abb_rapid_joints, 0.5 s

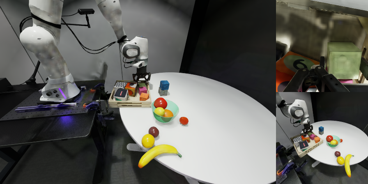R joints 14 27 -4 -132 3 160 97, 519 83 57, 2 0 -100, 100 1 2, 64. Camera 394 -641 478, 11 82 -56, 99 -13 0
MoveAbsJ [13.8,27.0,-4.0,-131.9,3.5,159.5,97.1], vmax, fine, tool0;
g_MoveTo 63.9;

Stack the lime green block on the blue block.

MoveAbsJ [13.5,26.9,-3.8,-131.5,3.5,159.1,96.6], vmax, fine, tool0;
g_MoveTo 13.6;
